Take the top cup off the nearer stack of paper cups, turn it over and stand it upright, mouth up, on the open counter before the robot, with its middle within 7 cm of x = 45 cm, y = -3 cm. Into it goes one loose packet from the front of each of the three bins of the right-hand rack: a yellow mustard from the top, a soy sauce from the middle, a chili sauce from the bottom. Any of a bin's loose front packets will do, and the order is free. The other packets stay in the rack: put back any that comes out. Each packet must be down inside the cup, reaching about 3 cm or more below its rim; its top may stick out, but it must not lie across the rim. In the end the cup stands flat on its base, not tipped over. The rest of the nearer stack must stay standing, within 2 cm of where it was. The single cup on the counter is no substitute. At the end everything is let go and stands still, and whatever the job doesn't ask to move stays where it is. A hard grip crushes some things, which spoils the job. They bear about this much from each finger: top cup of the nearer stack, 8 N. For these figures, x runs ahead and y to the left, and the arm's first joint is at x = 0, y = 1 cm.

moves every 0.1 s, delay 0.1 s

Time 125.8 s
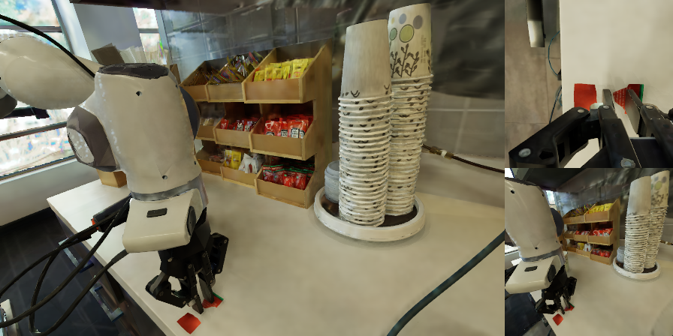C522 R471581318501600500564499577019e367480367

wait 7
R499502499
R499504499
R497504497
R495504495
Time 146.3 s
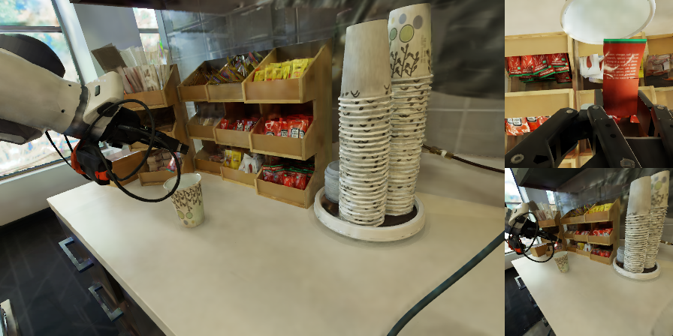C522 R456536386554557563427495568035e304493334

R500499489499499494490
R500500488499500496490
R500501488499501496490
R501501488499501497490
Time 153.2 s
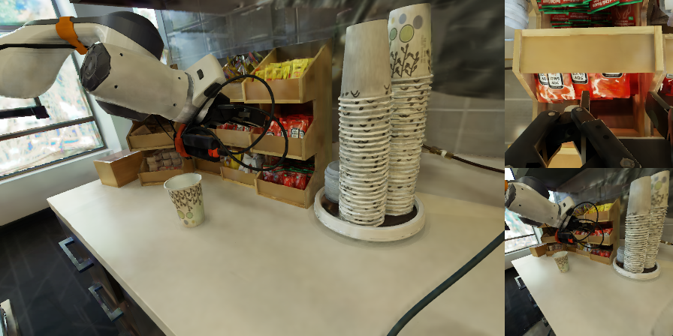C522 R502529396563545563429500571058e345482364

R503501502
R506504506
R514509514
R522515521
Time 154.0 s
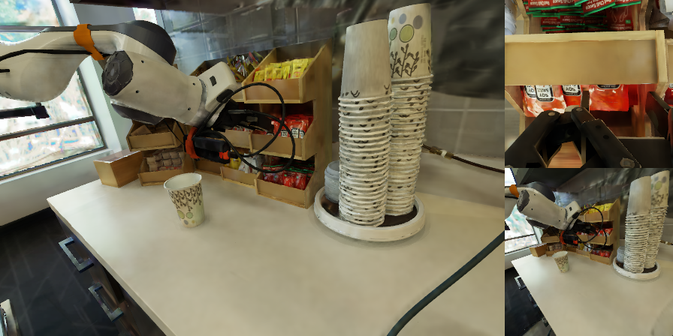C522 R505534402561546564428499570058e349484366

R517505509501503497500
R517505510501502497500
R515506510501502498500
R513506510
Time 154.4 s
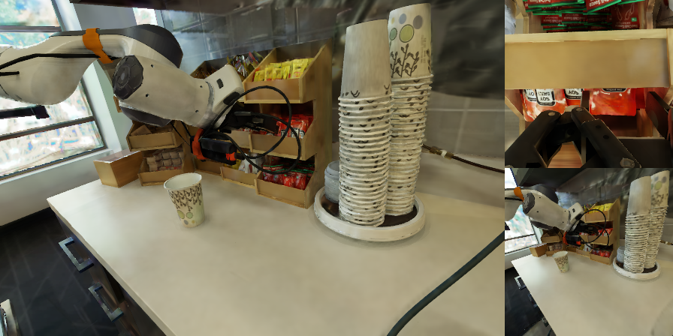C522 R508535403562546564429499570058e352486368

R511504509
R509502507
R508501506501502498500
R508501505501502498500
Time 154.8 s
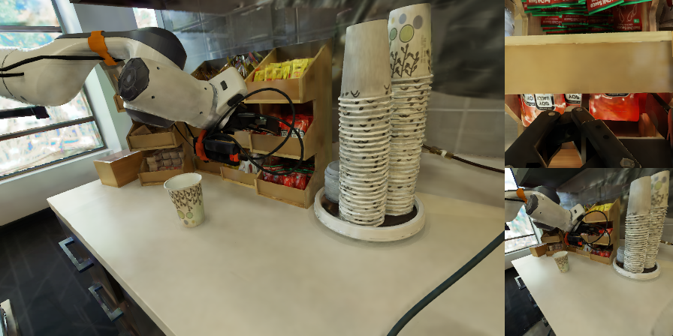C522 R509536404562546564429499570058e353487369

R508501505501502498500
R507501505
R506500503
R504499501
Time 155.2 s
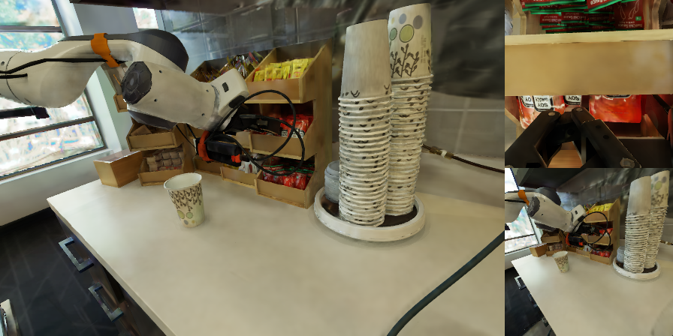C522 R510536406563545563429499571058e354488369

R502499499
R501498498
R500499498
R500499498
R500499498
R500499498
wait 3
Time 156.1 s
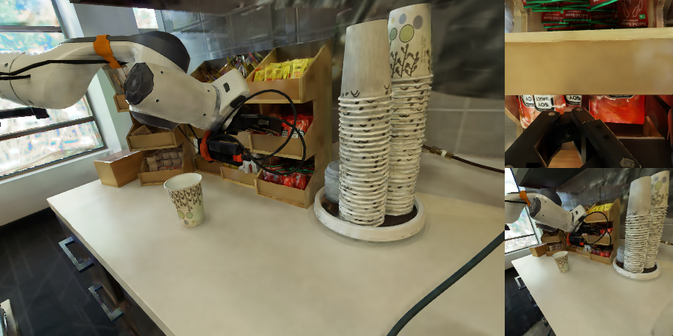C522 R512536406564544563430500572058e355488369

hold
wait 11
R498500501500500500460
R498500501500500500460
R498500501500500500460
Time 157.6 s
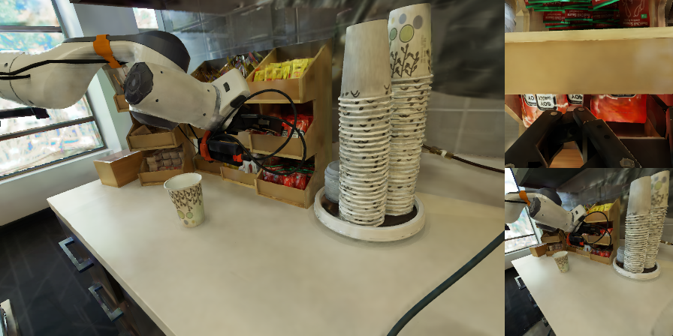C522 R512536405564544563430500572047e355488369

R498500501500500500460
R498496500501500499460
R498492500502500497460
R497485498505500495460
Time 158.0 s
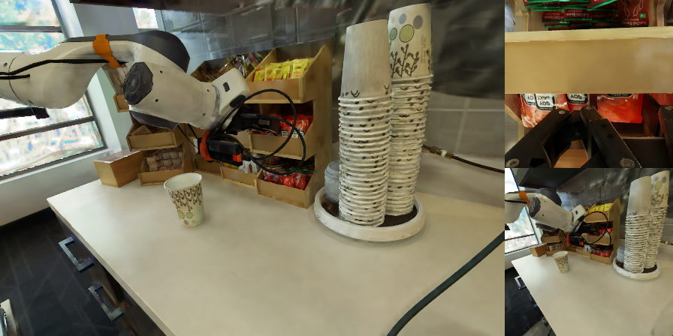C522 R511535406564544563430499572045e354488369

R497479497507500492490
R496475495508499491490
R495472495508499490490
R491476491506499492490
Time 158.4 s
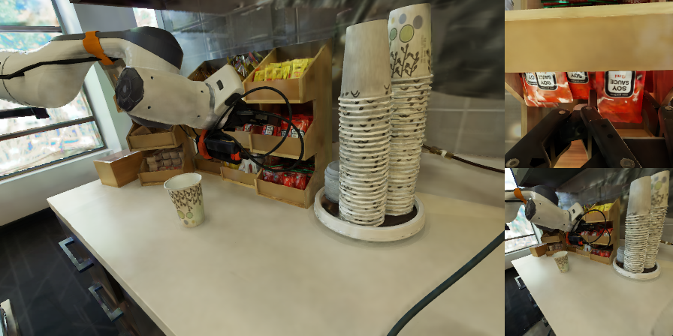C522 R511528405568533565431499572045e352488368

R488481489504498494490
R483488485502498497490e484491491
R480494479e482489489
R473497471498498501490
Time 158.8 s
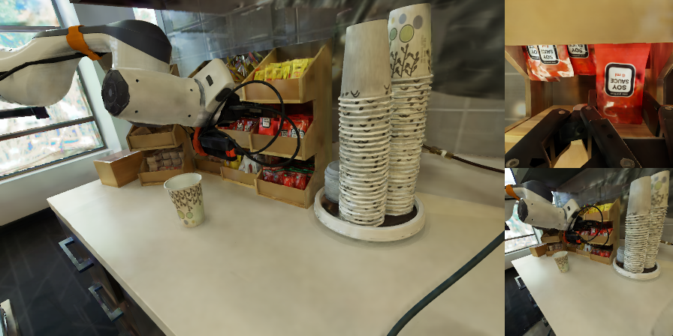C522 R508523402569528567431499572045e347486366

R467499464496498503490
R450506461492497506490
R434512462491497508490
R417520471491495510490
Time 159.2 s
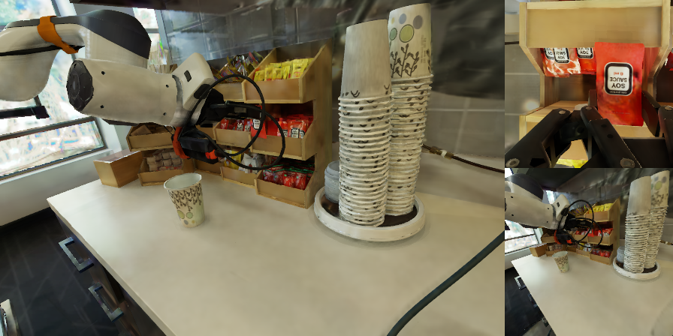C522 R497523391568534565431502572045e337482359

R406526477491495511490
R405527479491496511490
R409525479491497510490
R426518480492498507490
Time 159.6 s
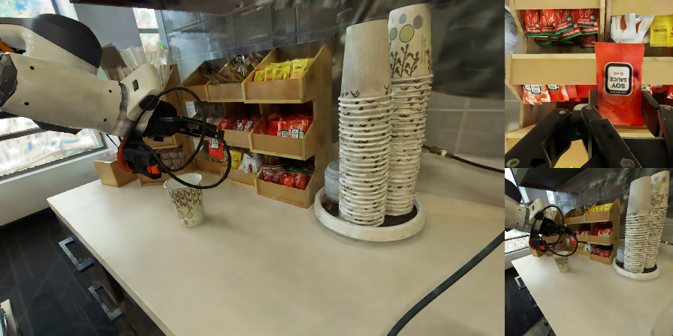C522 R469532387559548565426499567044e318480343

R443511482494499504490
R469503486496501502490e471514463
R488498489498502500490e484511482
R500495493
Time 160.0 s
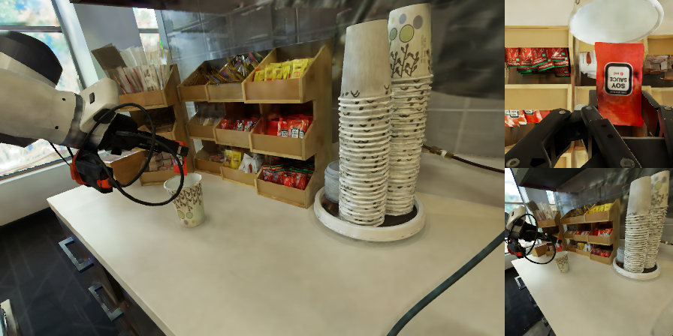C522 R454537383555553565424499565044e306481328

R504494495
R505494496
R505494497
R504495498
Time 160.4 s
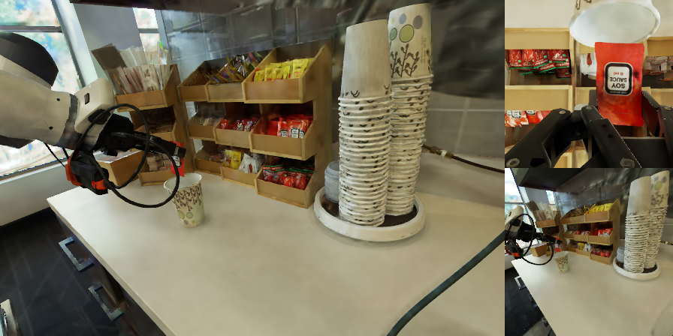C522 R454536382555553564424499565044e305481326

R503496499
R502497500
R502498501
hold
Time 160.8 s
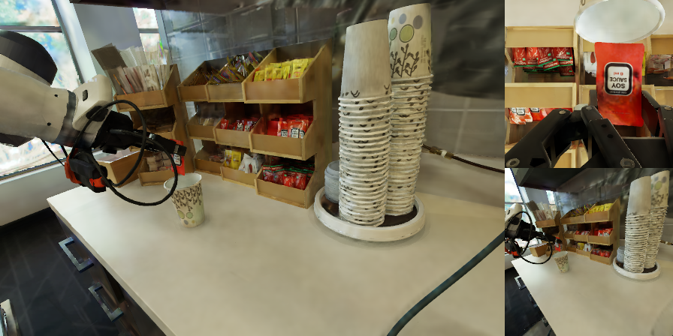C522 R455535382556553563425500567044e305482327

hold
R500502502
R499502502
R499502502
R499502502
R499502501
R500502501
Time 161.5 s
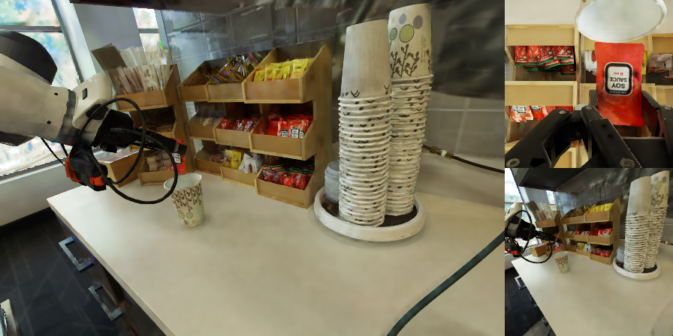C522 R455535382557553563425500567044e304483327

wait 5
R499511501
R499522500
R500535500
R501543499
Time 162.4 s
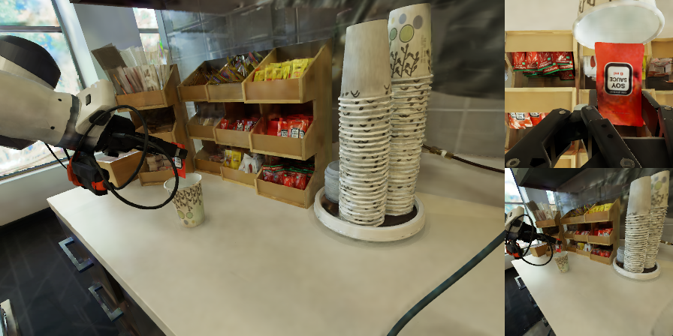C522 R455539382556554563426499567044e305483328

R502538498e511495516
R502529498e511492512
R501515499
R500506501
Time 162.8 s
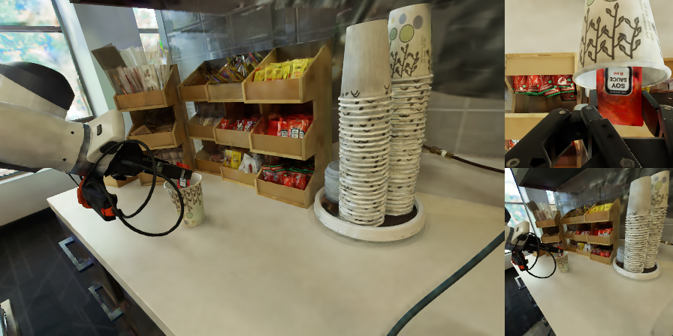C522 R455550382556555562427499568044e307484333

R500500502501498498514
R500498502500498498507
R501497501500498497507
R501497500500498497500
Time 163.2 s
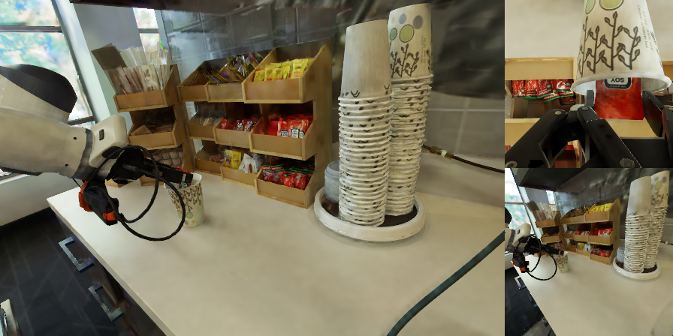C522 R455552382556555562426498568050e308483333

R501489499e503487492
R500482499e502483487
R500472499497500503500
R499467500492500507500
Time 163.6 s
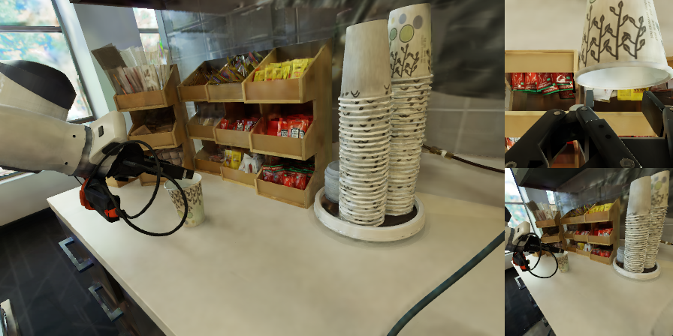C522 R456549382556554563425500566051e309481333

R500467504486501513500
R501469508482502518500
R503472510479502521537
R506473510477503522537
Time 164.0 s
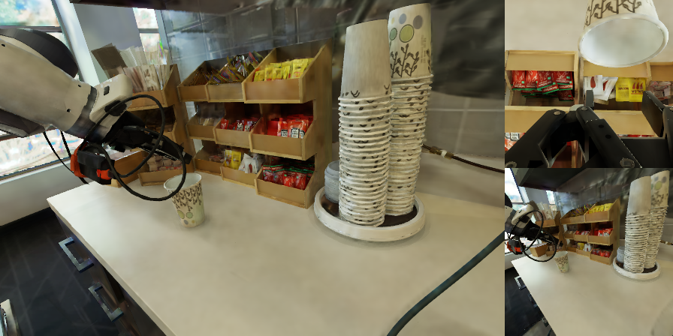C522 R456540382548569554424502565052e313472329

R507475510477503522534
R509476508478503522525
R508480506482503518515
R506484505485503515506
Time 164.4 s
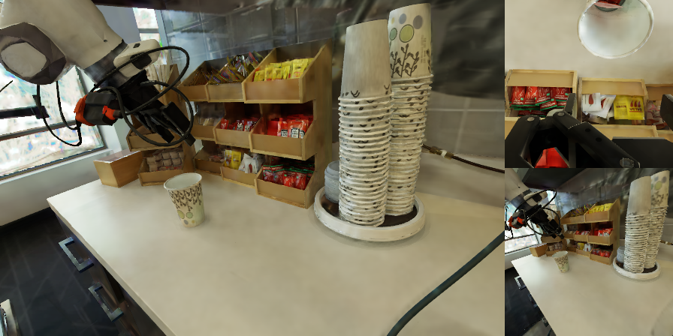C522 R458532385530589533424502564088e323464333

R501490504491503510500
R497496503494503506500
R494500503496503504500
R493502501497503503500
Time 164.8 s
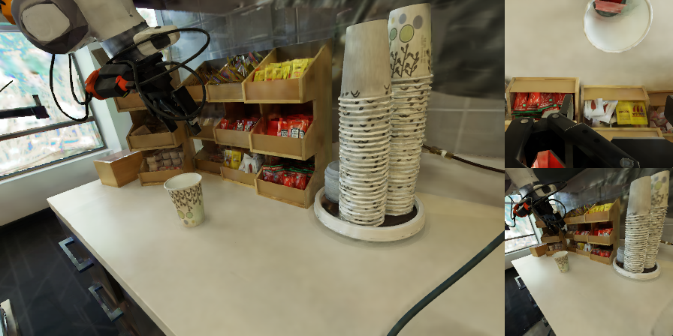C522 R460529386524593528424500565088e329461336

R493502501497503502500
R494502500497503502500
R495501500497502501500
R497501500
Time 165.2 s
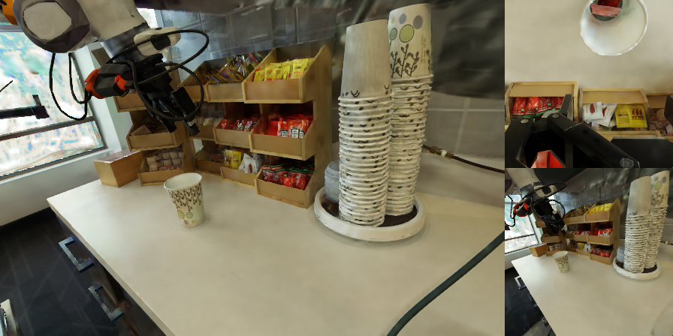C522 R459529386522594526425500566088e329461336

hold
hold
hold
hold
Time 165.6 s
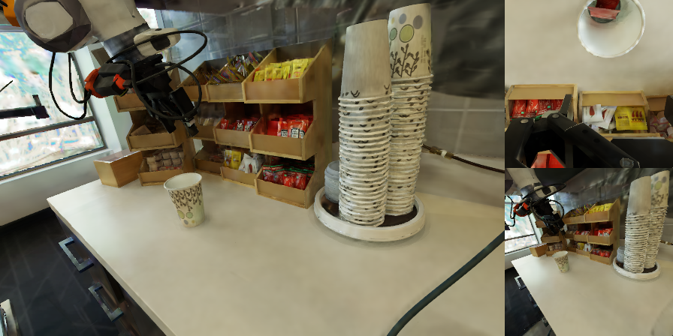C522 R459529386522594525425500566088e329461337

hold
hold
hold
hold
